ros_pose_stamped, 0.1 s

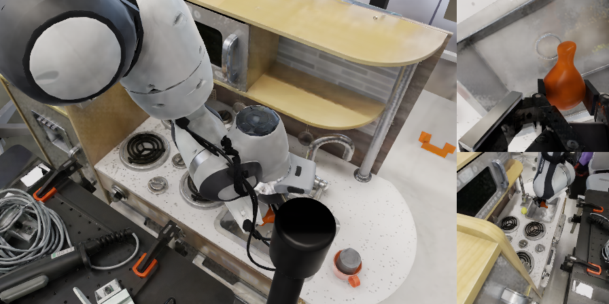R 588 -221 31, 17 -11 -98, 43 90 -2, 43. Camera 153 -405 812, 51 38 -77, 60 -80 0
pose: {position: {x: 0.5884, y: -0.2205, z: 0.0307}, orientation: {x: 0.217, y: 0.971, z: -0.033, w: 0.094}}
gripper: {position: 0.0431}

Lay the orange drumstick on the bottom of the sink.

pose: {position: {x: 0.5906, y: -0.2252, z: -0.0149}, orientation: {x: 0.229, y: 0.969, z: -0.031, w: 0.090}}
gripper: {position: 0.0036}
